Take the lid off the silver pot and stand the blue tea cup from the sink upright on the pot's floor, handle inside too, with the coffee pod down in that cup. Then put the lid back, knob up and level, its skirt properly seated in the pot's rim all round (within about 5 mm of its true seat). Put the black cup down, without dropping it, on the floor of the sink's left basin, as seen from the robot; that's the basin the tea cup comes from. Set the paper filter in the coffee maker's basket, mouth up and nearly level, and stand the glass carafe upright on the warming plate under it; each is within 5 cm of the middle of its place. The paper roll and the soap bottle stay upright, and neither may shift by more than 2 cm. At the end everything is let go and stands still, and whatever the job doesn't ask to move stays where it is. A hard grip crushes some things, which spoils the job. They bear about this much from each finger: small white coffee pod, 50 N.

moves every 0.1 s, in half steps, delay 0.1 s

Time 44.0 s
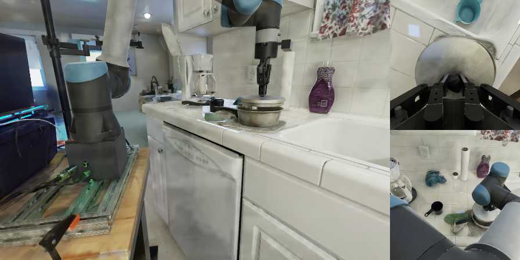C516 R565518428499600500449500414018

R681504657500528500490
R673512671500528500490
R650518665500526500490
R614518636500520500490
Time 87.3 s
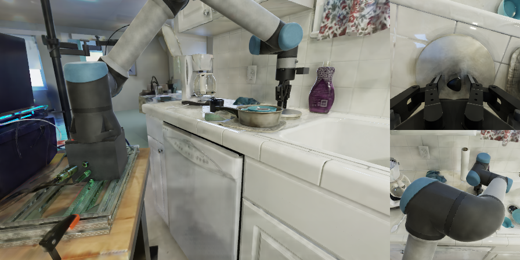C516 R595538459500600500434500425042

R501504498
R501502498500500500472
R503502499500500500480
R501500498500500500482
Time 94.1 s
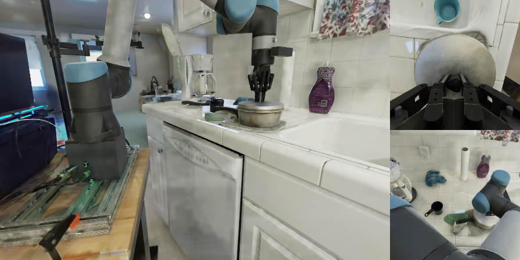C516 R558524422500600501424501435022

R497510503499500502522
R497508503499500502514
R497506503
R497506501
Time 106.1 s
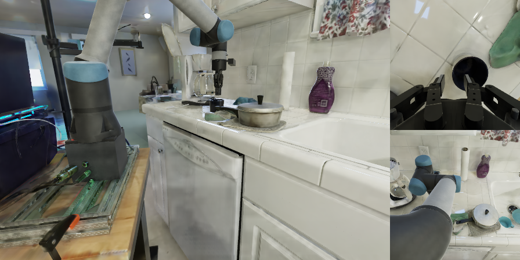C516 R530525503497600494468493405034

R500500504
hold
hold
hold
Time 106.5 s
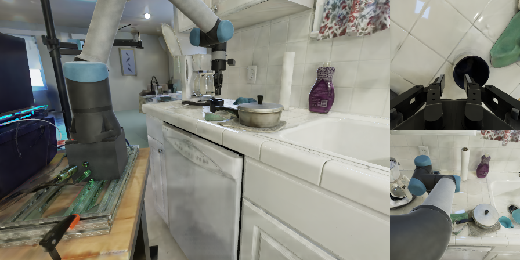C516 R530525504497600494469493405034

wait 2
R501510498
R501522496
R500534496
R500544494
R501548492
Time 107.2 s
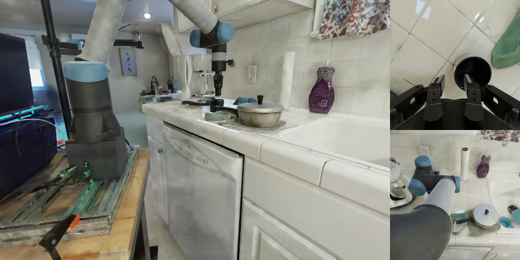C516 R530528504497600494469493405034

R501542492
R500542494
R498544493
R498542495
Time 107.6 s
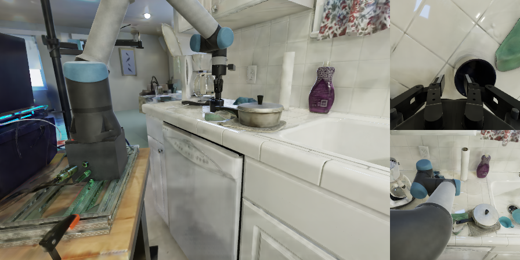C516 R530533503498600494469493405034

R498538495
R500532496
R500524496500502500466
R500516496499502502466
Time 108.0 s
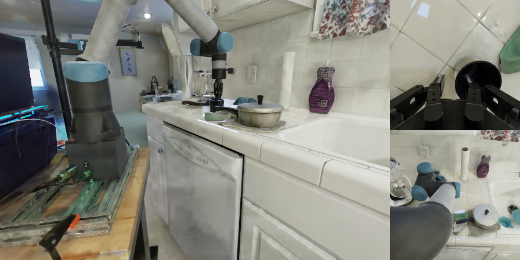C516 R530537503498600494469494405034

R500510496499502502466
R498506495
R500504496498502499479
R500502496498502499493
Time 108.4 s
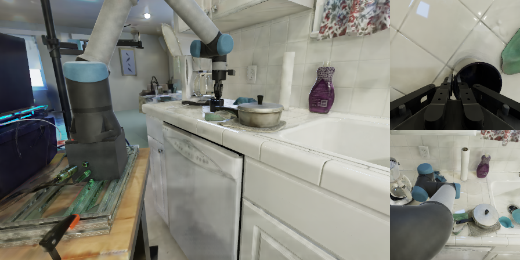C516 R530538503497600494469493405004

R500502496
R500502496
R499502497
hold
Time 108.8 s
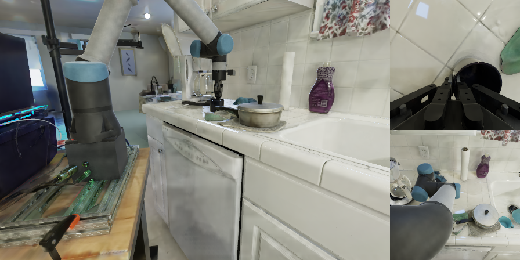C516 R530538503497600493468493406004

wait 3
R498470493
R499440491
R501410462
R505388436
R508384405
R508386381
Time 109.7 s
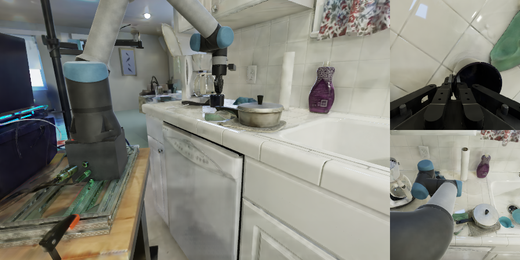C516 R530528498497600493467492406004

R509392367
R507396360
R507400355
R508400353
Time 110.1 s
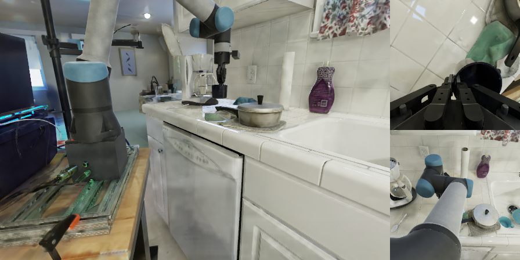C516 R532515482497600493467492406004

R508402353
R508402352
R506424387
R503446422
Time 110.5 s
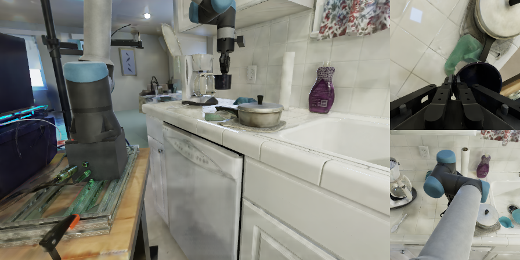C516 R533504465497600493467493406004

R500466455
R498480478
R499490491
hold
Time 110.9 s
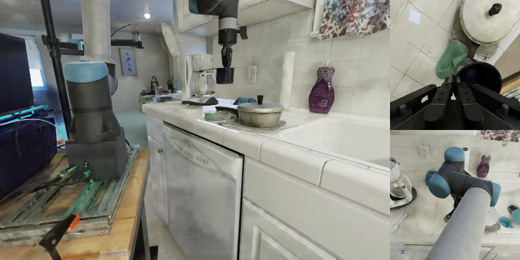C516 R533500458497600493468493406004

R500502506
R499504508
R499506508
R499506508
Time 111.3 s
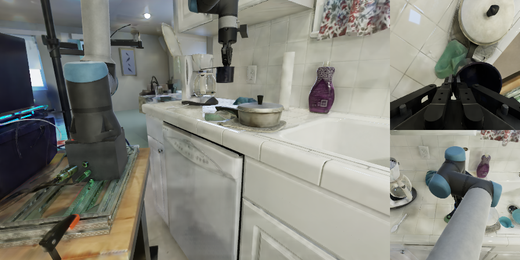C516 R533500458498600493468493406004

R500506506
R500504504
R501504503
hold
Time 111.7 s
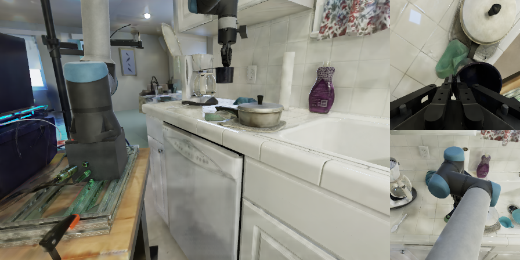C516 R533500459498600493468493406004

hold
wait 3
R517498496
R558498481
R622502460
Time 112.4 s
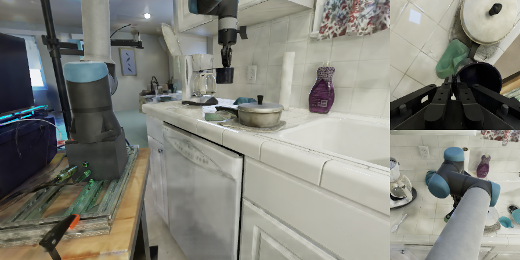C516 R535500459497600493468493406004

R691508428502502501496
R754522390
R715522403
R743538368502504501496
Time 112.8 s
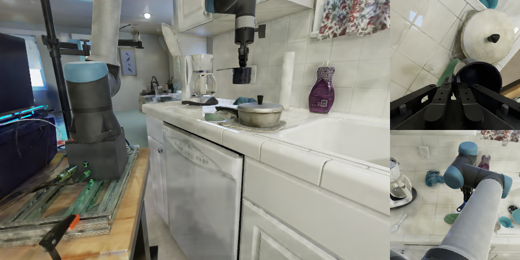C516 R560502449497600494467493406004

R677534397
R708552360
R726570324503504499496
R684562349
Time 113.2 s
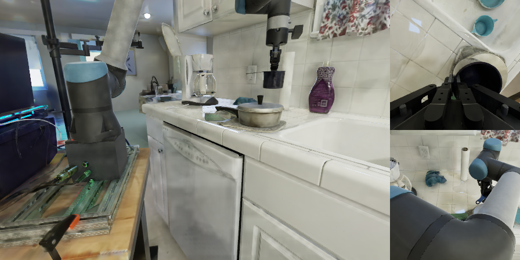C516 R582507436497600494466494406004

R690576323
R673584315
R632568353
R615568357500502500496
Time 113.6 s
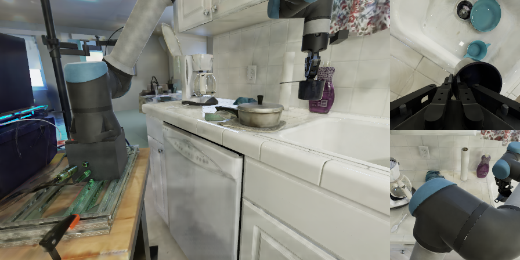C516 R604516416498600495465494406004

R583556386
R556540418
R534526449
R517514470
